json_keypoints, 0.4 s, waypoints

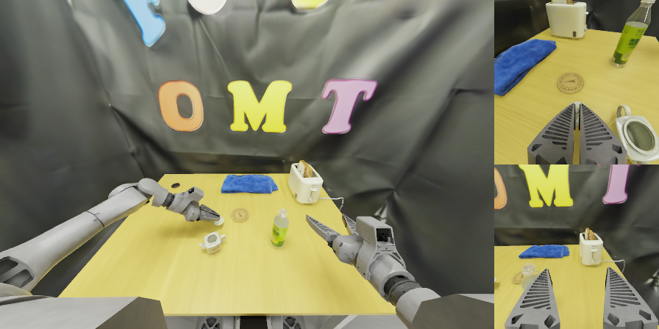R 214 -257 234, 93 1 -36, 1 -100 0, 119. L 354 169 67, 24 -67 -71, -94 -34 0, 8. Base. Camera -118 26 648, 86 -1 -51, -1 -100 1
{"right": {"points": [102.2, -258.2, 276.9, 213.7, -188.0, 233.6, 214.8, -326.8, 234.1]}, "left": {"points": [326.2, 249.1, 151.6, 341.1, 164.4, 66.7, 367.8, 174.0, 66.6]}, "base": [0.0, 0.0, 0.000]}

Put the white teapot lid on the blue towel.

{"right": {"points": [102.2, -258.2, 276.9, 213.6, -188.0, 233.6, 214.8, -326.8, 234.2]}, "left": {"points": [445.3, 193.7, 174.4, 497.1, 124.4, 90.4, 514.4, 141.9, 90.3]}, "base": [-0.2, 0.2, 0.000]}
